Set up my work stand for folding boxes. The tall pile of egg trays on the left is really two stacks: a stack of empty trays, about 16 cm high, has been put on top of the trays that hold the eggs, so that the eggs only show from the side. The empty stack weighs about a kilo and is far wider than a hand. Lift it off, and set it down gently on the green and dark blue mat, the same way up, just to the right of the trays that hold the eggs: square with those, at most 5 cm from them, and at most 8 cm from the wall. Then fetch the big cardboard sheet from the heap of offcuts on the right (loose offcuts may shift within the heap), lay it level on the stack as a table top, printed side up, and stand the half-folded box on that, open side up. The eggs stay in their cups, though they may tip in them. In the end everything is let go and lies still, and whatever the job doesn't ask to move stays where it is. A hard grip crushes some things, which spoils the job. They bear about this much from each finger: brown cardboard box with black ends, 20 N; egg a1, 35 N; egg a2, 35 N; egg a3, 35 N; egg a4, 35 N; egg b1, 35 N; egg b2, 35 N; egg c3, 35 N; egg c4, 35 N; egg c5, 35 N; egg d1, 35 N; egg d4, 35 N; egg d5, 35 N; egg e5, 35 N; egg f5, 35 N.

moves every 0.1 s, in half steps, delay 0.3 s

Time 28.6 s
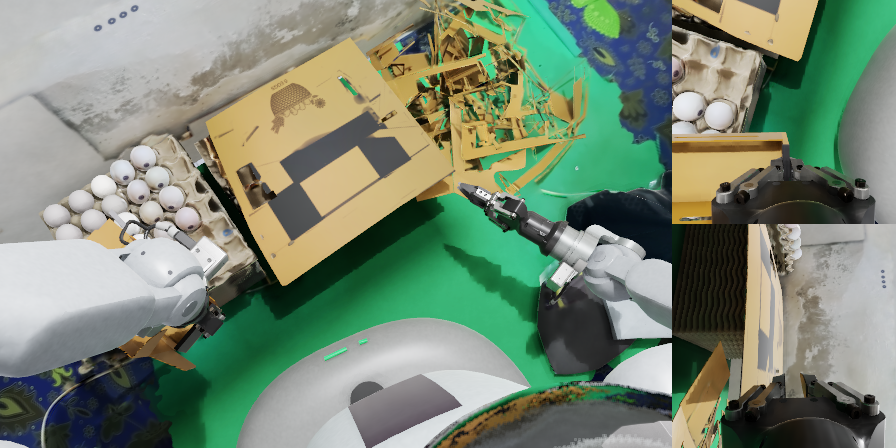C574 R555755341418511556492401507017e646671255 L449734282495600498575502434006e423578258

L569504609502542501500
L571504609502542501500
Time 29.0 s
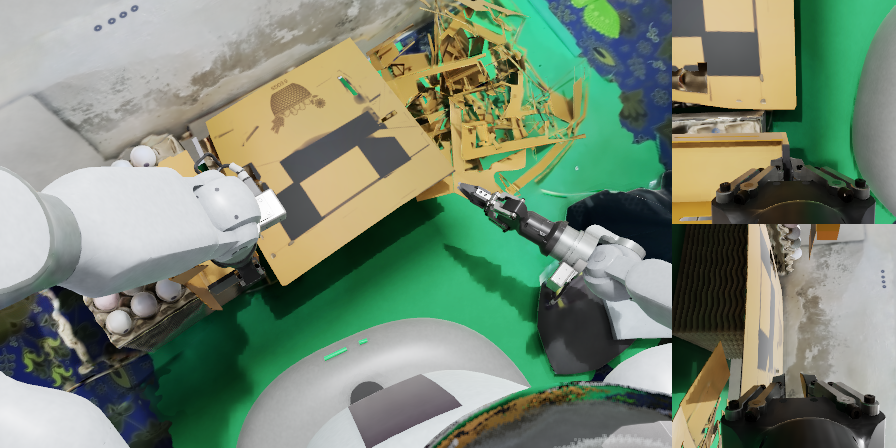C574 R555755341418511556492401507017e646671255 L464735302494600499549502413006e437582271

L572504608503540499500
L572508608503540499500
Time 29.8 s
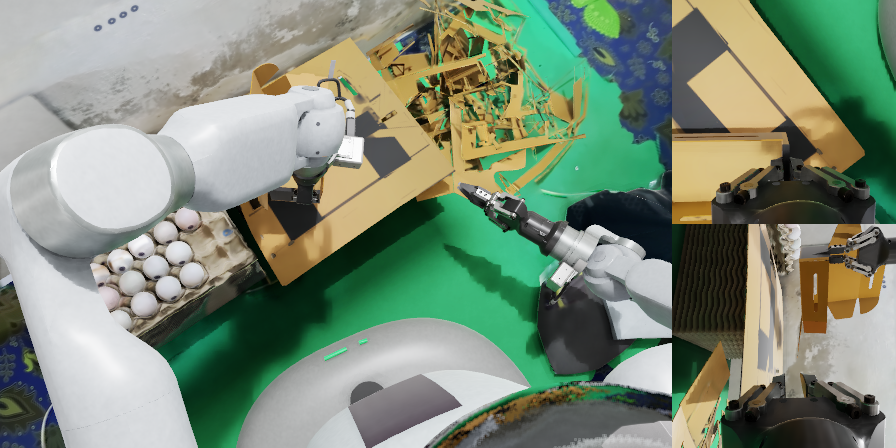C574 R555755341418511556492401507017e646671255 L485750334493600503491503400006e444611286

L502528505e486544499
L503518503e483540495
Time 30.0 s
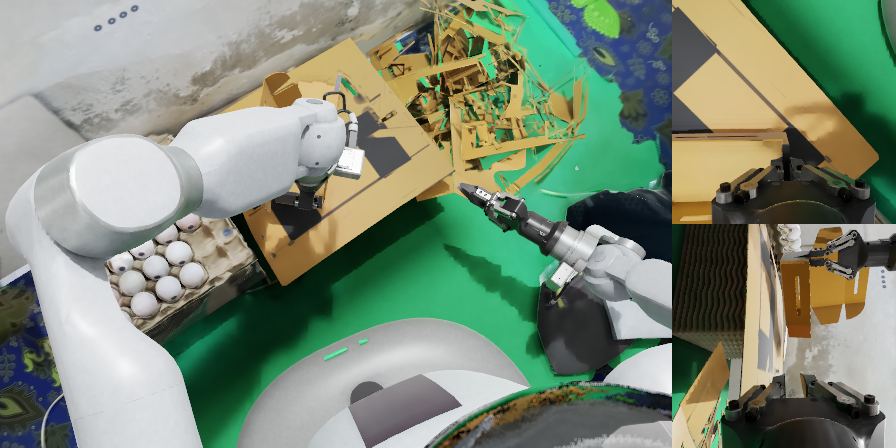C574 R555755341418511556492401507017e646671255 L485758333494600503488503401006e444618287

L504508501
L504502501
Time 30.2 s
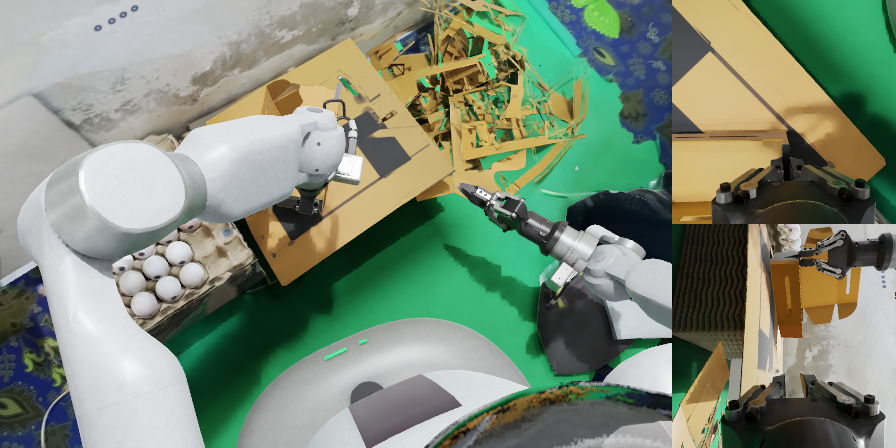C574 R555755341418511556492401507017e646671255 L485761334494600504487503401006e443622287

hold
hold
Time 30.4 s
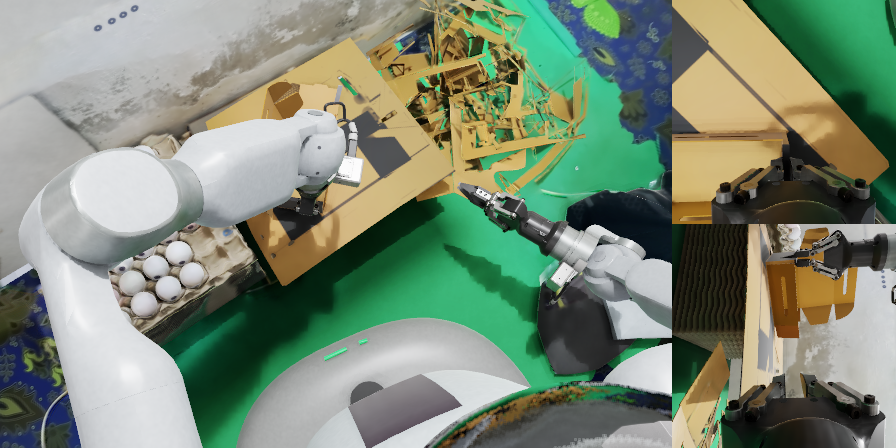C574 R555755341418511556492401507017e646671255 L485762334494600504488503401006e442625286

L500500500500500500524
L500500500500500500524
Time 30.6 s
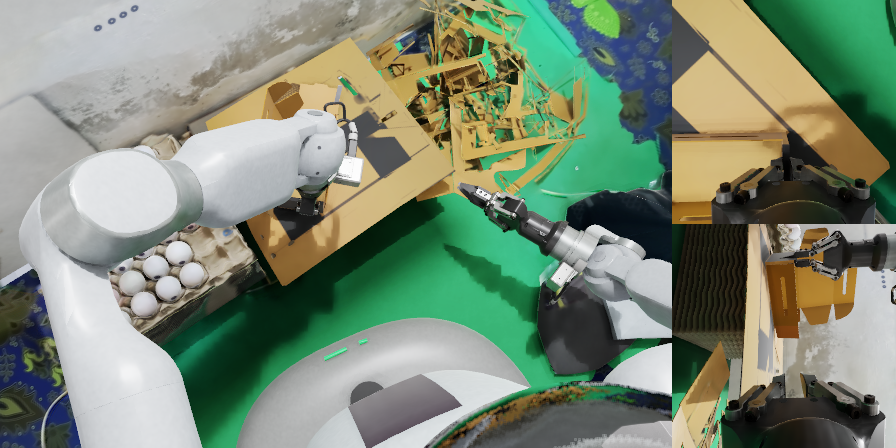C574 R555755341418511556492401507017e646671255 L485762334494600504488503401006e441625286

L503468499500500500517
L503436497e473468487
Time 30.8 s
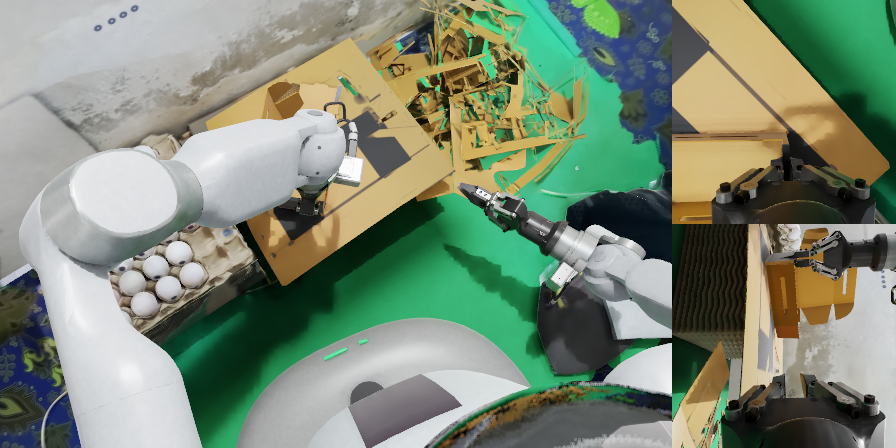C574 R555755341418511556492401507017e646671255 L485762334494600504488503401012e441625286

L509420495e467460485
L515424484
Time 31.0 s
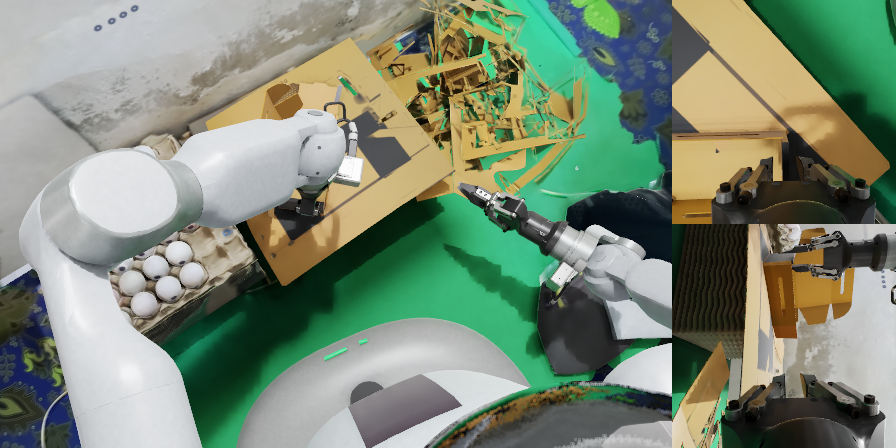C574 R555755341418511556492401507017e646671255 L485760333494600504488503401029e440623286

L526424461
L534424440
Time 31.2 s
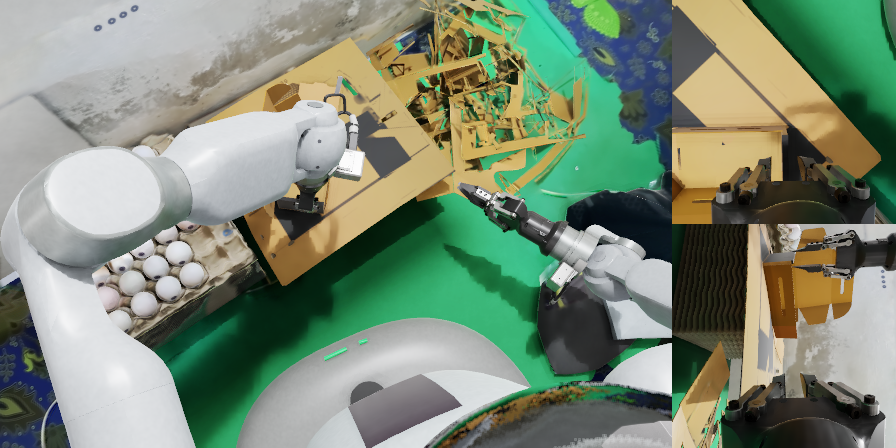C574 R555755341418511556492401507017e646671255 L485752334494600504489503401029e438619285

L542426426
L541428424
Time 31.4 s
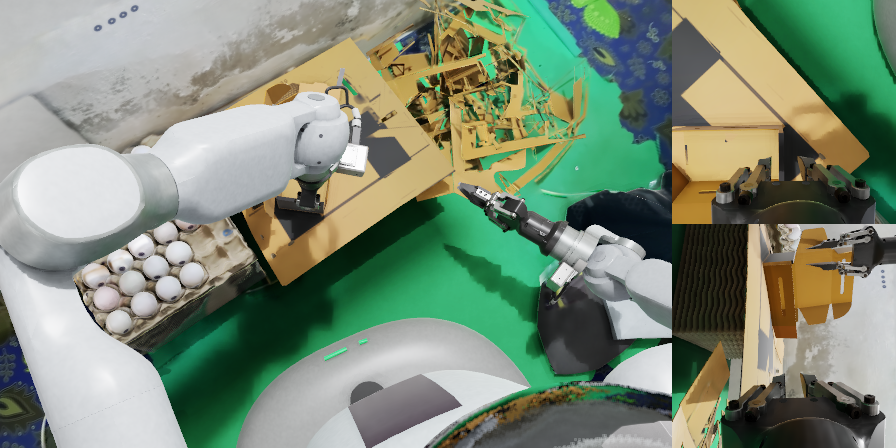C574 R555755341418511556492401507017e646671255 L486744331494600504489504401029e435614283

L525458454
L502488484
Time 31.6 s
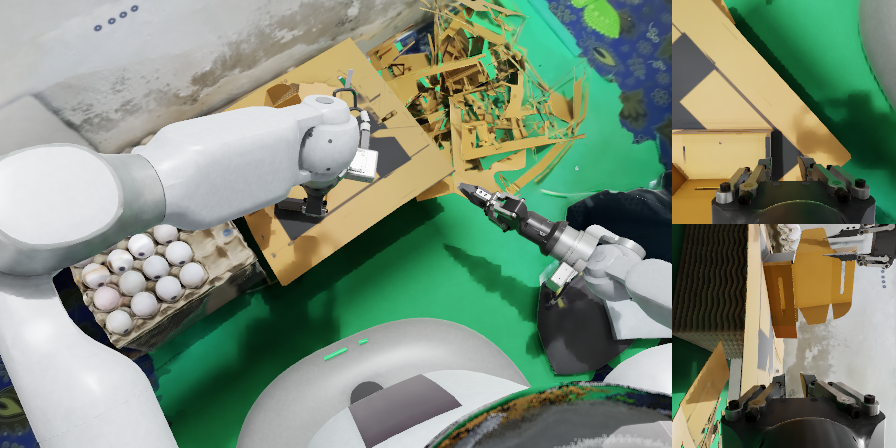C574 R555755341418511556492401507017e646671255 L490736324494600504489503401029e434608281

L496502494
hold
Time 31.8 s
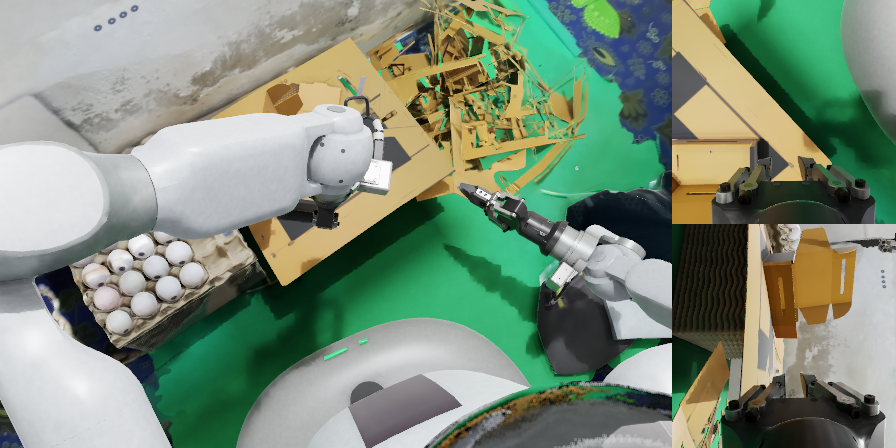C574 R555755341418511556492401507017e646671255 L494730319495600504488504401029e435602280

hold
hold
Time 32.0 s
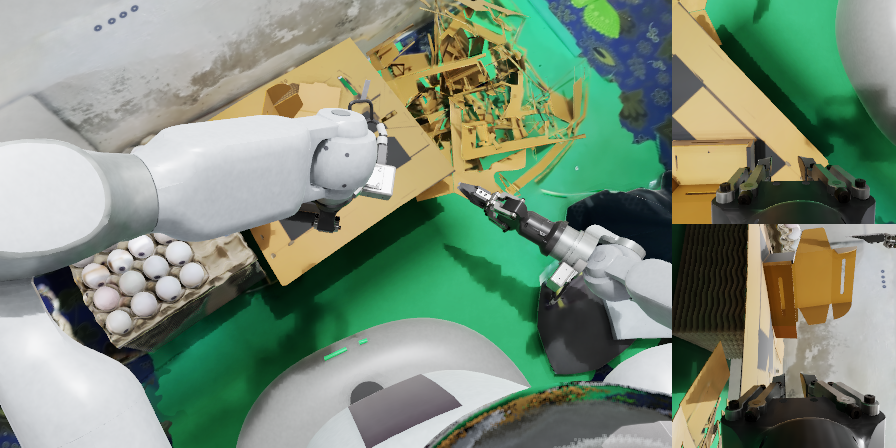C574 R555755341418511556492401507017e646671255 L494731318494600504488503401029e435601280

hold
hold
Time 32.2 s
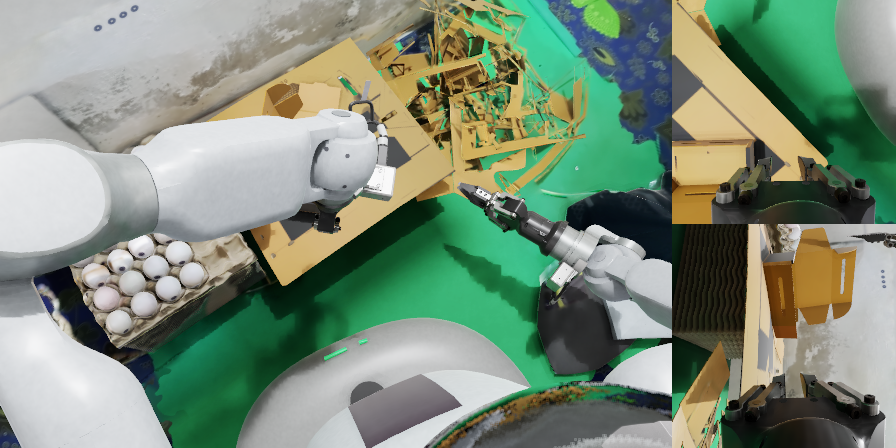C574 R555755341418511556492401507017e646671255 L494731318494600504488503401029e435601280

hold
hold
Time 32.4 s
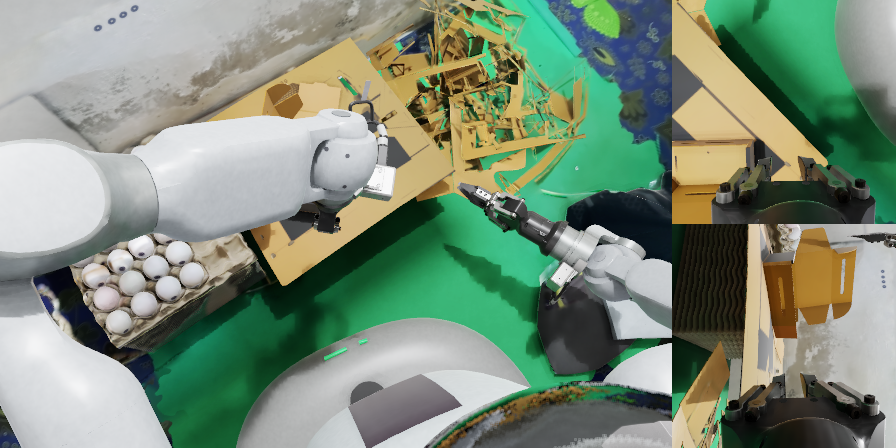C574 R555755341418511556492401507017e646671255 L494731318494600504488503401029e435601280

hold
hold
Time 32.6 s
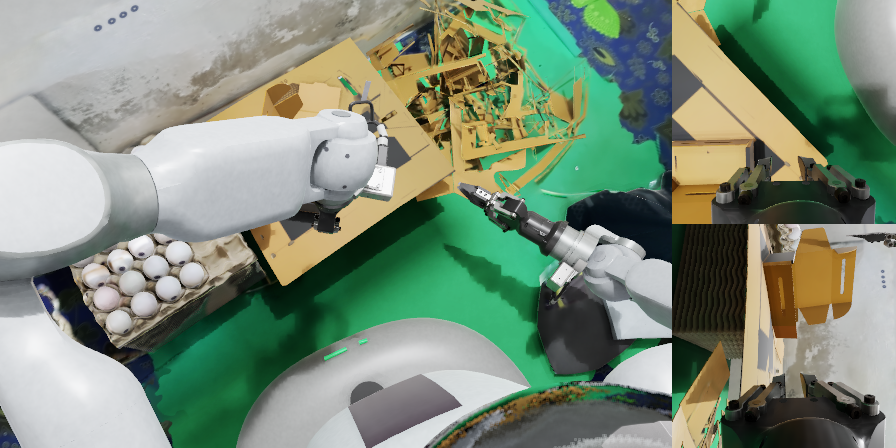C574 R555755341418511556492401507017e646671255 L494731318494600504488503401029e435601280

hold
hold
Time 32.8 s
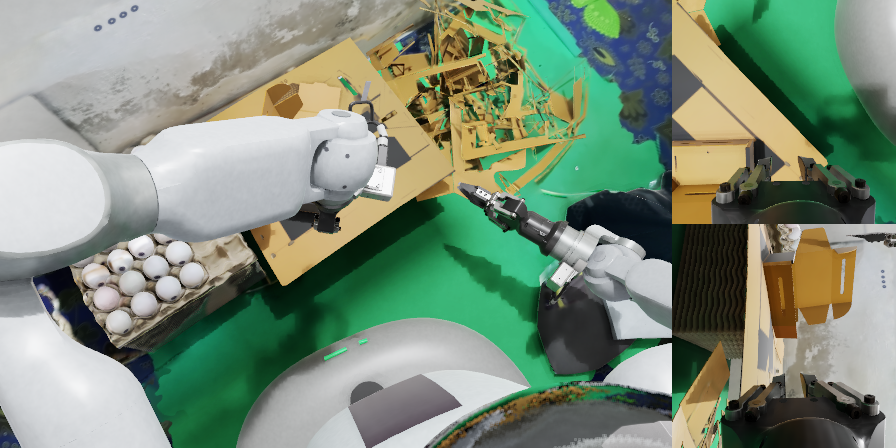C574 R555755341418511556492401507017e646671255 L494731318494600504488503401029e435601280

hold
hold
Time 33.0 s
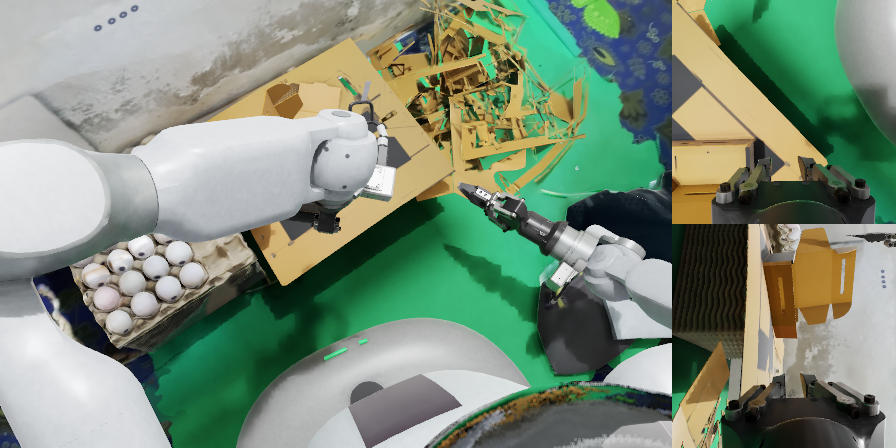C574 R555755341418511556492401507017e646671255 L494731318494600504488503401029e435601280

hold
hold
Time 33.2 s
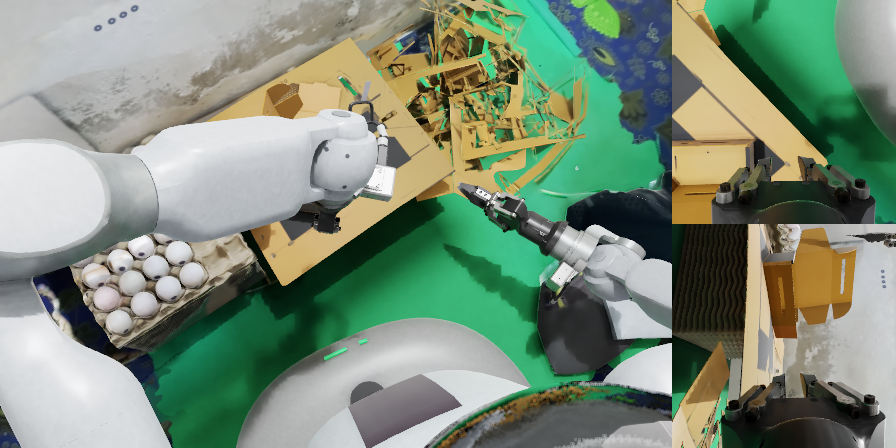C574 R555755341418511556492401507017e646671255 L494731318494600504488503401029e435601280

done
